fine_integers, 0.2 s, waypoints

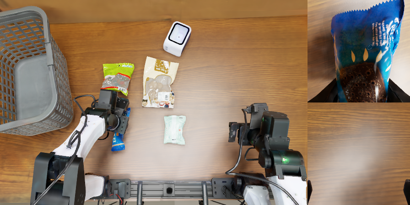R 206 -259 143, 56 1 -83, 1 -100 0, 99. L 244 196 25, 15 -13 -98, -28 -96 8, 45. Camera 33 34 904, 33 3 -95, -1 -100 -3
20561,-25863,14335,-29979,-79,-9245,9895,24376,19563,2500,29948,-4136,2493,4482

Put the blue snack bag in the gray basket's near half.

20553,-25858,14333,-29974,-107,-9243,9884,25240,19376,6564,29832,-4159,3240,4128
